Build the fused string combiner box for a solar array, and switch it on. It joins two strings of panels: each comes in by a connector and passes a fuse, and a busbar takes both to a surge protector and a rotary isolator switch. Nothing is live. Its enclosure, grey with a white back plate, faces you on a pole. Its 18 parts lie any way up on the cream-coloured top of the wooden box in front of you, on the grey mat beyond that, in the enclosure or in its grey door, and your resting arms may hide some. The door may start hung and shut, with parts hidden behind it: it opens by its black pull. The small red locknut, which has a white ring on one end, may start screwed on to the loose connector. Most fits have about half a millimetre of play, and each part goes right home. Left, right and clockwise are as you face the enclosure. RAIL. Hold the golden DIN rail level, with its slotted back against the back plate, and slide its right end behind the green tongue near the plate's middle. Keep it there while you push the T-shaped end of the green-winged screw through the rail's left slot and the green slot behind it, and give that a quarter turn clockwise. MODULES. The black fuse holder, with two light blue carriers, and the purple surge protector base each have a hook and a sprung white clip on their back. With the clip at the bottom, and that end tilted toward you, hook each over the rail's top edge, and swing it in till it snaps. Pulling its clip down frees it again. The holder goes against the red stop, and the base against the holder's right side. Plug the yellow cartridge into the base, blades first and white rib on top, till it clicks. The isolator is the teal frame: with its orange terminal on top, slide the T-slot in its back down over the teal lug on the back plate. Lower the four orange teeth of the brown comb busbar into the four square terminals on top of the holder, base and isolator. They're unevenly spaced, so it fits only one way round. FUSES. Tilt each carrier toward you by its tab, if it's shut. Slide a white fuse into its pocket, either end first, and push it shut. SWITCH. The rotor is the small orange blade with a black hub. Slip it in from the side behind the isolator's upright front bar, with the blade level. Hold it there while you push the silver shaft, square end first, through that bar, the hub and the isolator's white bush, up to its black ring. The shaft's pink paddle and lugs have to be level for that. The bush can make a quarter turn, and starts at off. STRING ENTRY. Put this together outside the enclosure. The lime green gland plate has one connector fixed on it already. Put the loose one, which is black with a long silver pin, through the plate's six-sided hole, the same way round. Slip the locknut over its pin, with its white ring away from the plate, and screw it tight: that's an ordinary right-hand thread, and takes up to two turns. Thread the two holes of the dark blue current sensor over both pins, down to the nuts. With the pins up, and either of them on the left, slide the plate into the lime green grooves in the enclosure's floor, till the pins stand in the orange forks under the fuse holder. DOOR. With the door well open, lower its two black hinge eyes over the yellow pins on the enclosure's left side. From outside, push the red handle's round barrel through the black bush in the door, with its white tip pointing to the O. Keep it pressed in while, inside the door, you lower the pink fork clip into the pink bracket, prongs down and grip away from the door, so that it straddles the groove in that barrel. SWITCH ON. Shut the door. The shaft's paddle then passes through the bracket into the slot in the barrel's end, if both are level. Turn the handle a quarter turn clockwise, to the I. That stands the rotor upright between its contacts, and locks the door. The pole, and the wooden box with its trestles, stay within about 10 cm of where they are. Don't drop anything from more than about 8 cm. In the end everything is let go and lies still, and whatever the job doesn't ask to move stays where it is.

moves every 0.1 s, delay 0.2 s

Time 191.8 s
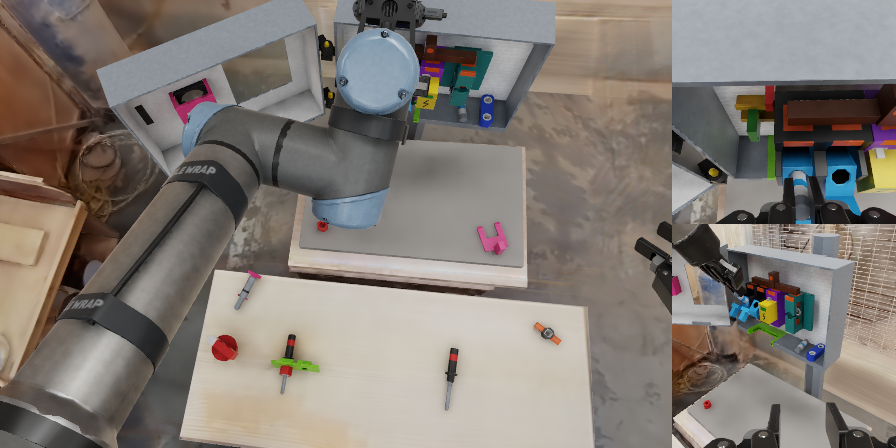C569 R590642300451541577584500554034 L512657367508582557599500485013

hold
L500499500
hold
L500501501
L500502502
L500502502
L501503503
L501503503
L501504504
L501504504
L501504504
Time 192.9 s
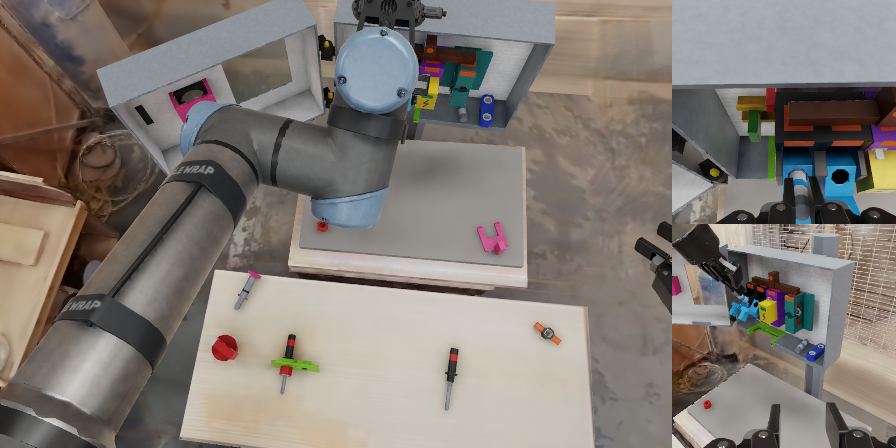C569 R590642300451541577584500554034 L512656367508582557599500485013

L501504504
L501505503
L500505503
L500505503
L500505503
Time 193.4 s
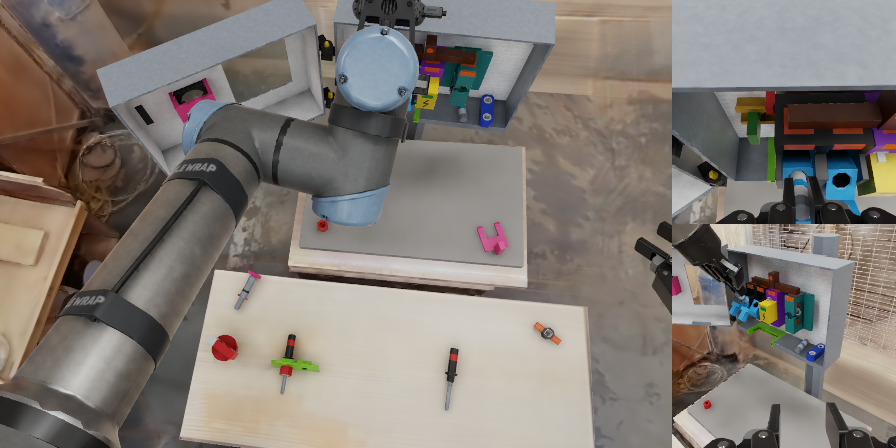C569 R590642300451541577584500554034 L512657368508582557599500485013

L500505503
L501505503
L501505503
L501505503501500500490
L501505503
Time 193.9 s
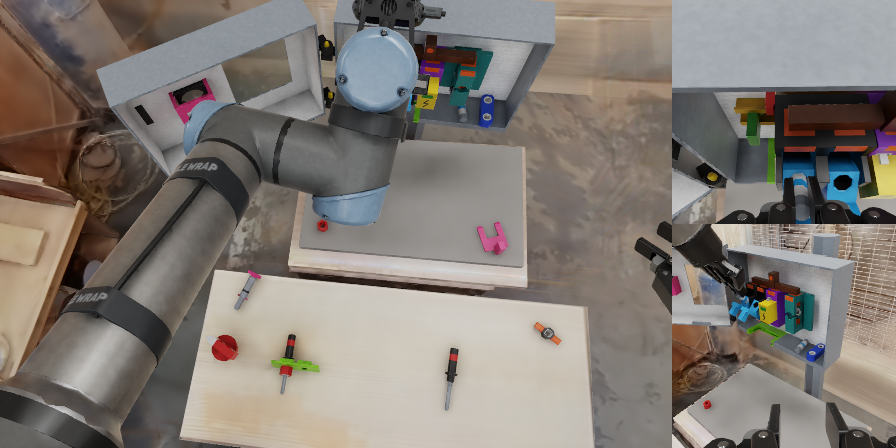C569 R590642300451541577584500554034 L512657369508582557599500485013

L501504503
L500505502
L500504501
L500504501
L500504501
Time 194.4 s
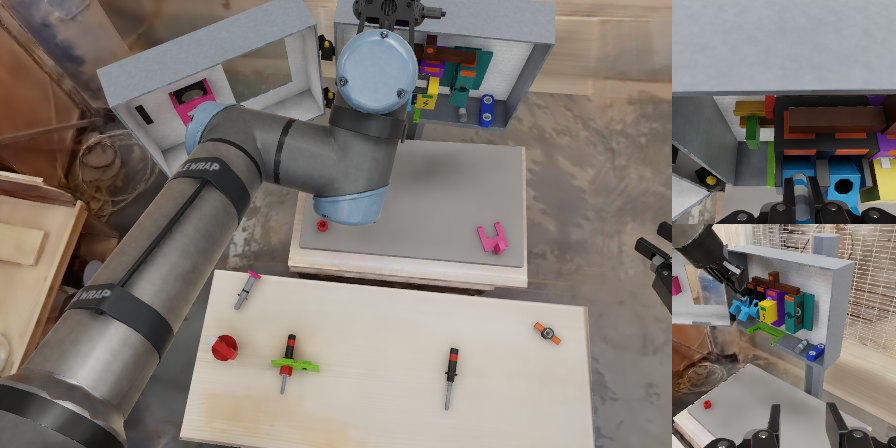C569 R590642300451541577584500554034 L512658369509581558599500485013

L500504501
L500504500
L500504500
L500504500
L500504500
L500504500500500500514
L500504500500500500506
L500504500500500500506
L500503500500500500506
L500503500
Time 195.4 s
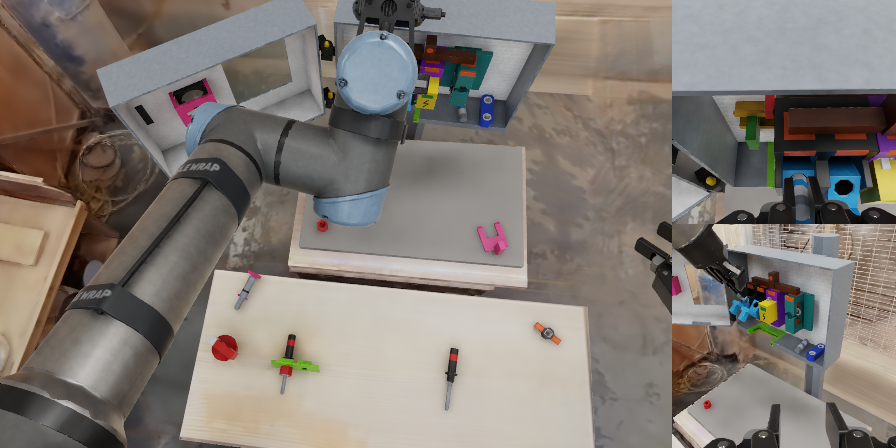C569 R590642300451541577584500554034 L512658369509581558599500485014

L500503500
L500503500
L500503500
L500503500
hold
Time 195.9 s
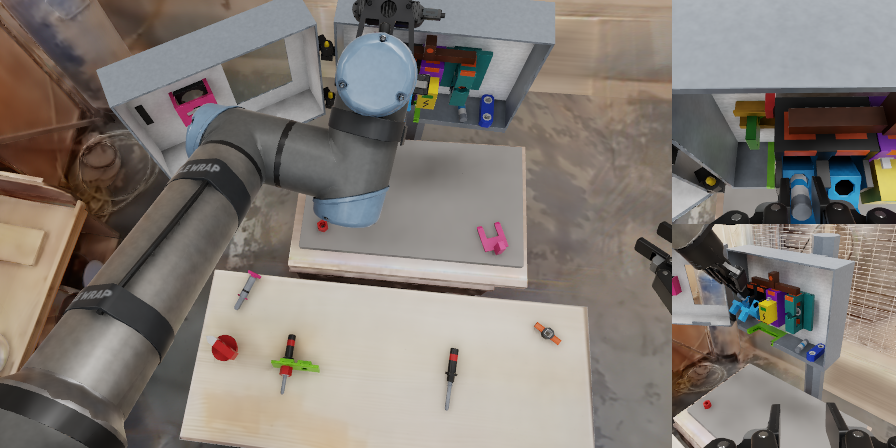C569 R590642300451541577584500554034 L512658369509581558599500485018

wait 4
L500498499
L500496498
L499493495
L499490492
L498487489
L498486488
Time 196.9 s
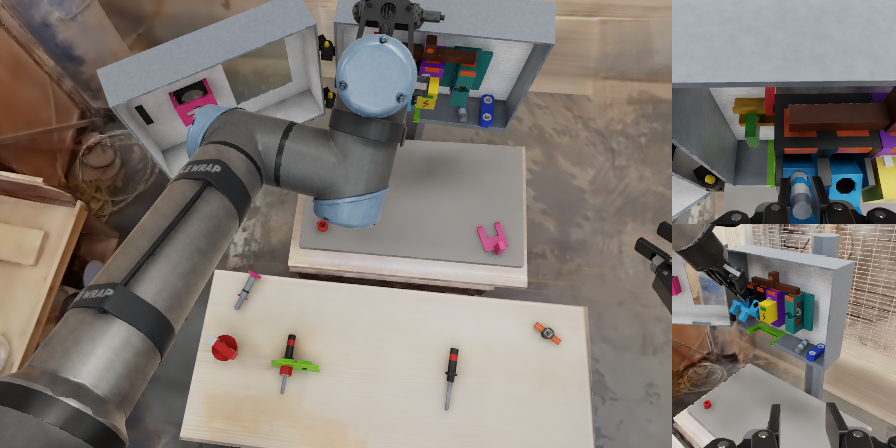C569 R590642300451541577584500554034 L512659369509581558599500485018

L499487489
L499489490
L499491493
L500494495
L500496497500500500481
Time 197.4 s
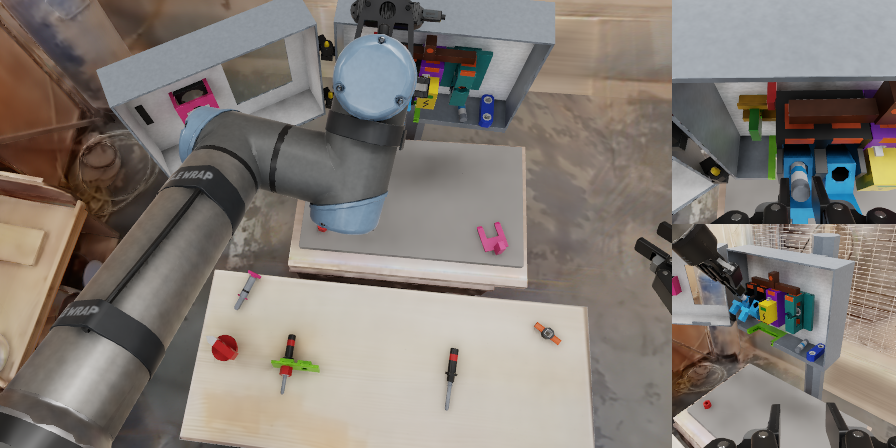C569 R590642300451541577584500554034 L512655366509581558599500485018

L500497498500500500481
L500497499500500500481
L500498499
L500498499500500500491
hold
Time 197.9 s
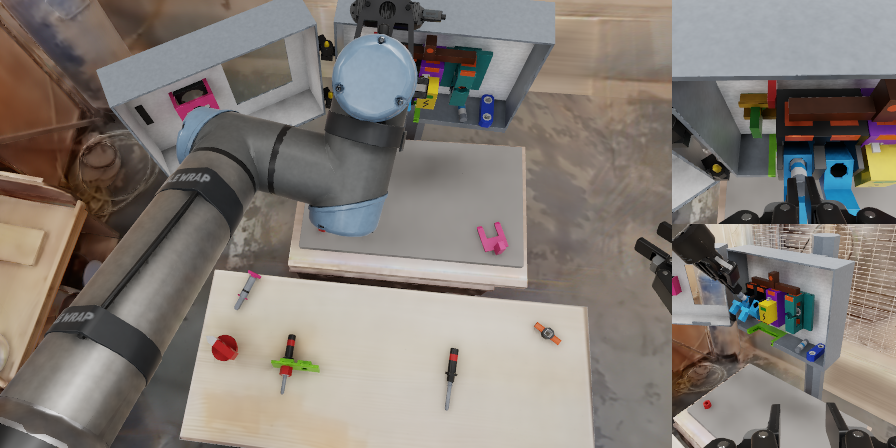C569 R590642300451541577584500554034 L512655365509581558599500485000

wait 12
L500501501
L501502502
L501503503
L501503503
L501503503
L500503503
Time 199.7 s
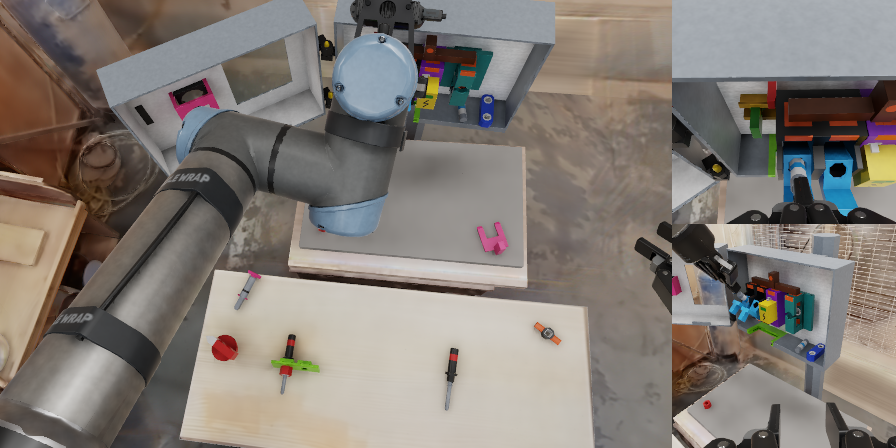C569 R590642300451541577584500554034 L512654365509581558599500485000

L500503503
L500504503
L500504503
L500504503
L500504503
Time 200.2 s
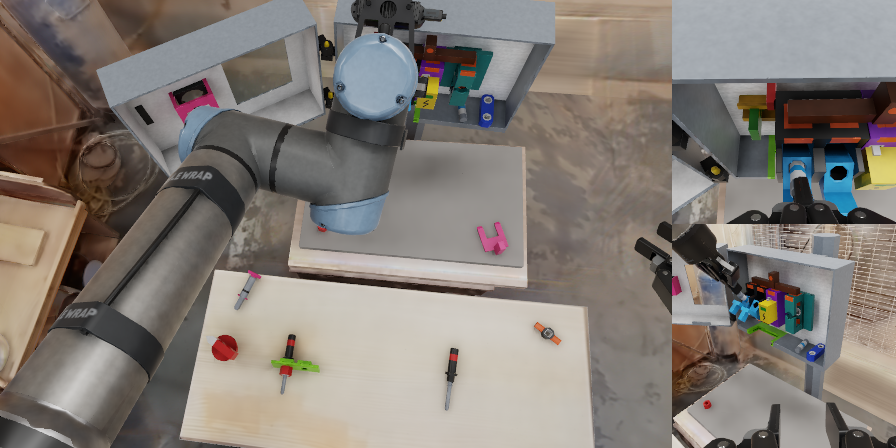C569 R590642300451541577584500554034 L512655366509581558599500485000

L501503503
L501503503
L501503503
L501503503
L500504503
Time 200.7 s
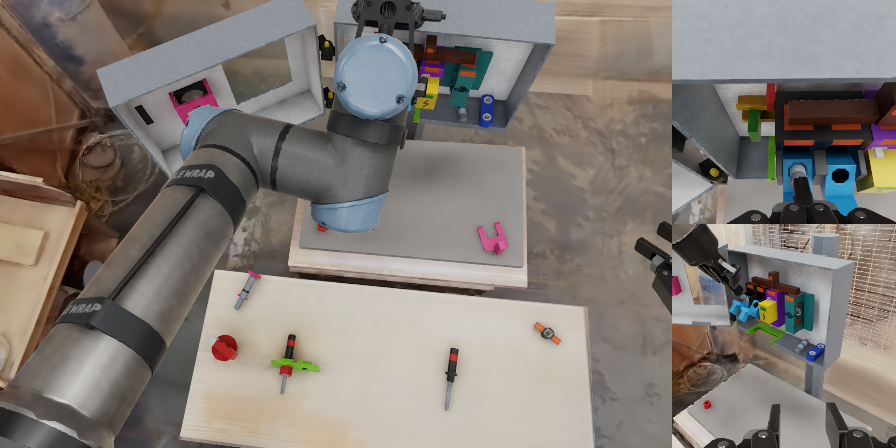C569 R590642300451541577584500554034 L512656367509581558599500485000

L500504503
L500504503
L500503504
L500503503
L500503503
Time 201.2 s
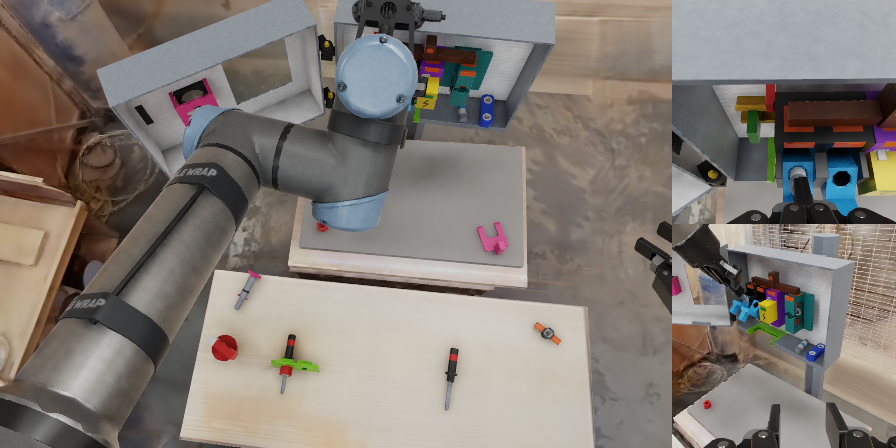C569 R590642300451541577584500554034 L512657368509581558599500485000

L501503503
L501503503
L501502502
L500502502
hold
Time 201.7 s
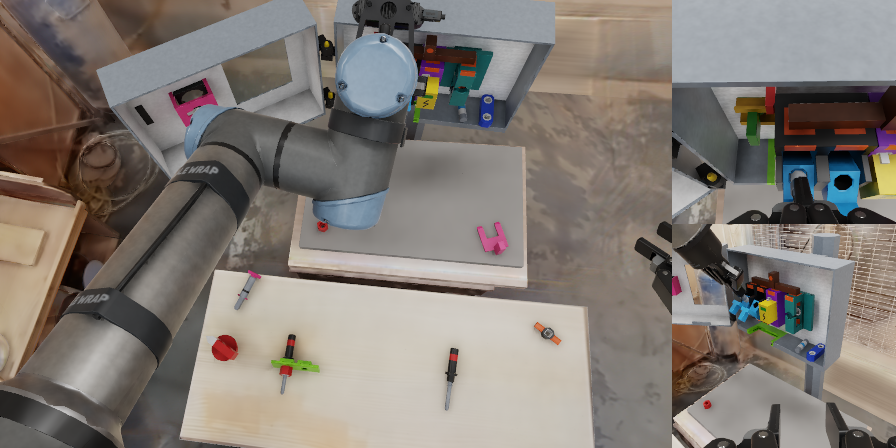C569 R590642300451541577584500554034 L512658369509581558599500485000

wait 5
L500497497
L499493494
L498483487
L497473480
L504470476504499500500
L512472474509499500500
L528483477517497499500
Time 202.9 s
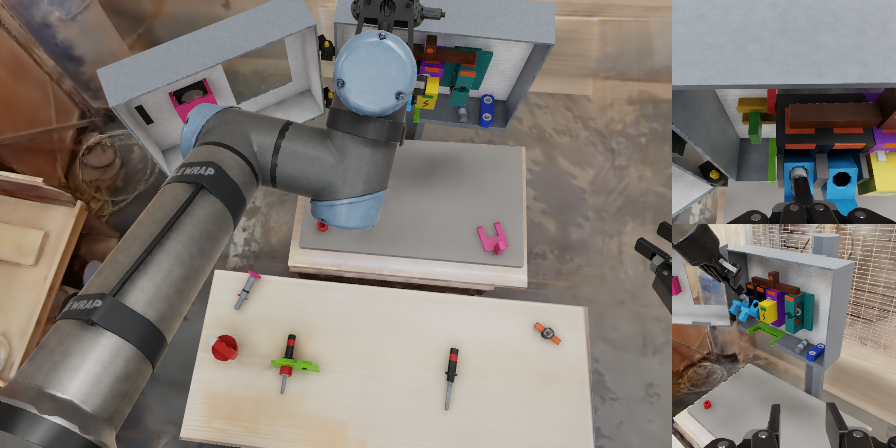C569 R590642300451541577584500554034 L512655367509581558599500485000

L541493480525495498500
L548504483528494497530
L551512485530494497530
L549521487528494497530
L546526487526494498530
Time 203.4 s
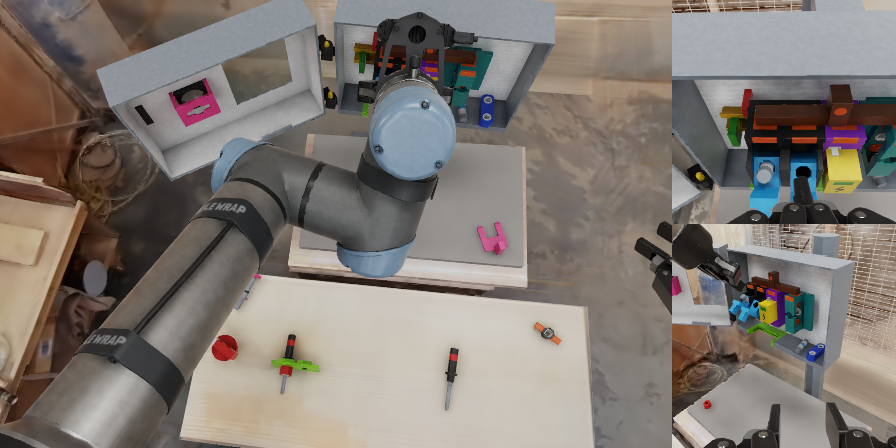C569 R590642300451541577584500554034 L521651361507569572599502489000

L542533488524495498520
L538538489522495498505
L535542490520496498500
L533545490519496498500
L532546491519496498500
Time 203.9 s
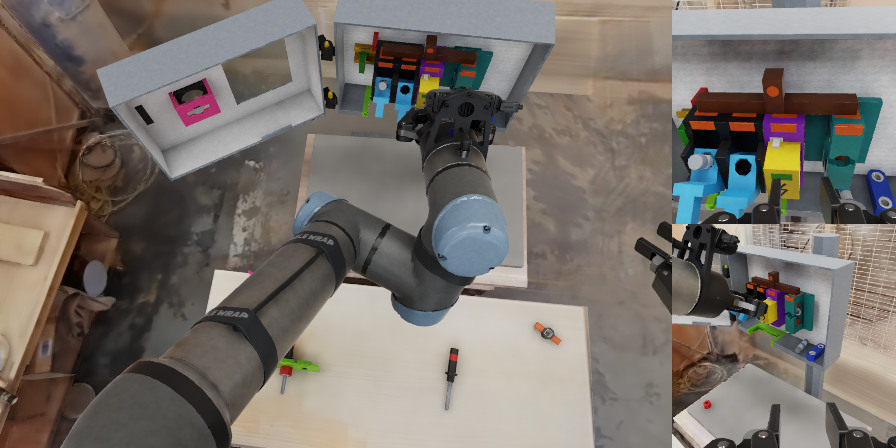C569 R590642300451541577584500554034 L535660359503545589600502495030

L532546491519496498500
L531546492518496498500
L530545492517496498500
L525539493514497499500
L521532493512497499500
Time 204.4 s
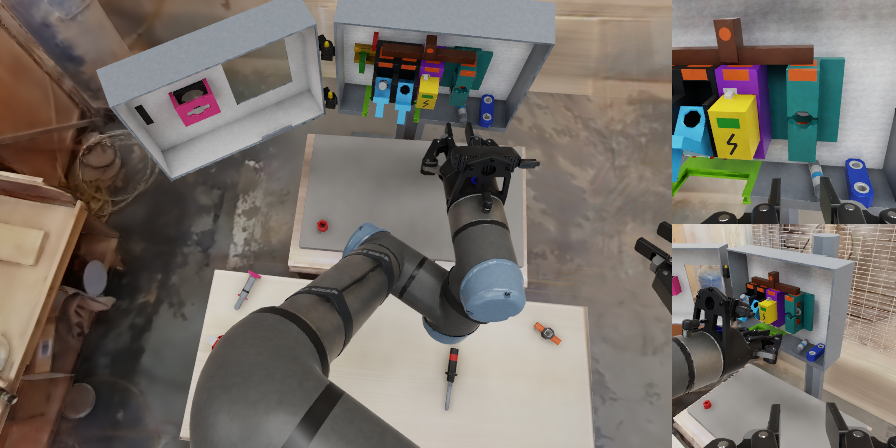C569 R590642300451541577584500554034 L544673357500529596600501499030

L514522495508498499500
L509513496505499499500
L505507497503499500500
L502503498
hold
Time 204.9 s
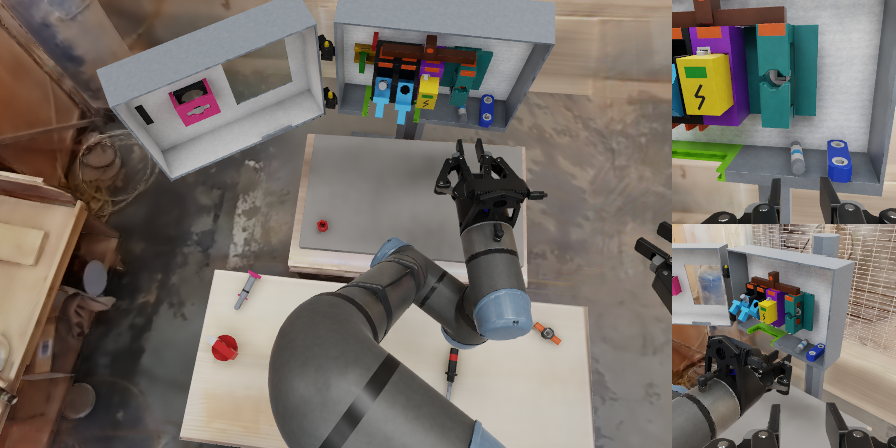C569 R590642300451541577584500554034 L550682356498518598600500502030

hold
hold
hold
hold
hold
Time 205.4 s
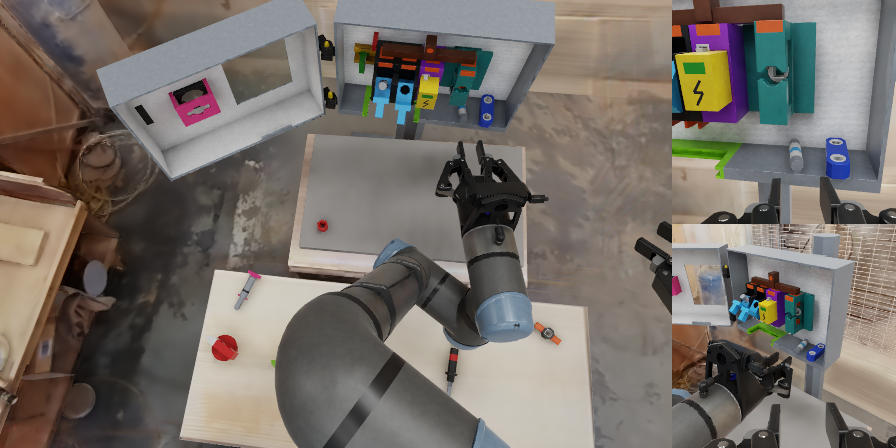C569 R590642300451541577584500554034 L550682355497517599600501502030

L501501509
L501503518500499499500
L501506532
L501508544
L500509548
L499509548
L499507539
L499506530
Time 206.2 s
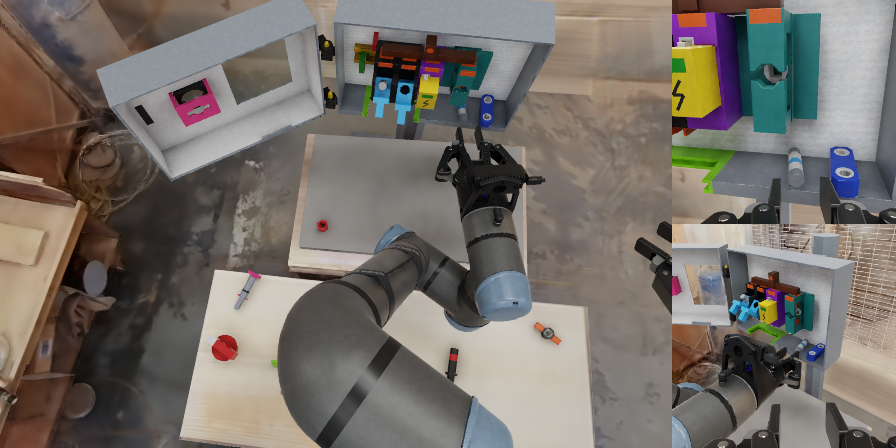C569 R590642300451541577584500554034 L550684364497517599600500503030

L499504519
L499503512
L500502507500499500470
L500502504500499500470
L500501502500500500470
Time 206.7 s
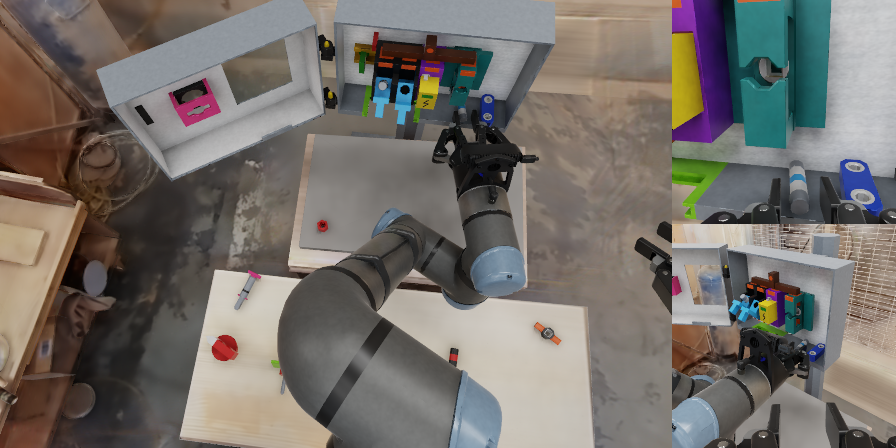C569 R590642300451541577584500554034 L550685373497517599600500503030

hold
L500501501500500500481
L500501500500500500487
L499501500500500500487
L499501500500500500487
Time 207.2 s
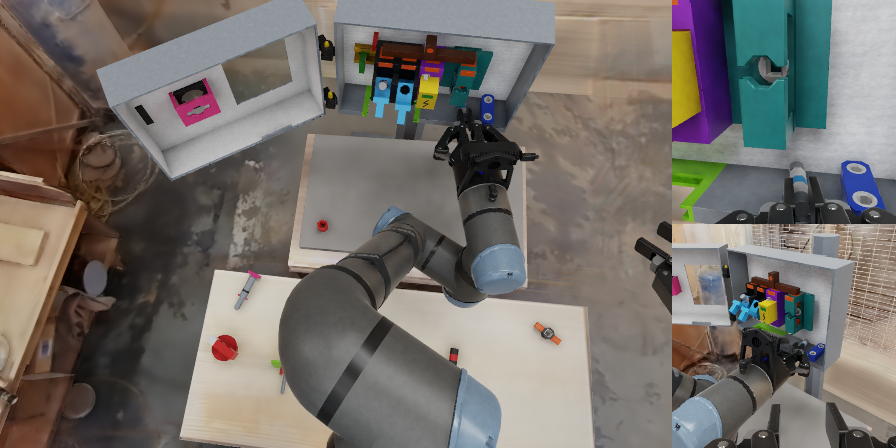C569 R590642300451541577584500554034 L550686373496517599600500504013

L499497500
L500493499
L500492485
L500491472
L501491458
L502491449
L501489445500500500490
L499488443499500501490
L492471451493502503490
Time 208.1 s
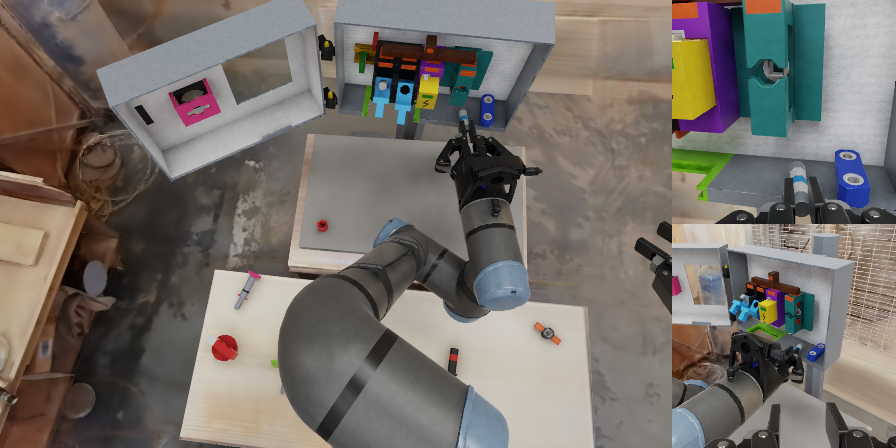C569 R590642300451541577584500554034 L550685365496517598600500504013

L485456460488504505490
L479446472483505505490
L475442481480506506490
L472447489480506504490
L472454494481505503490
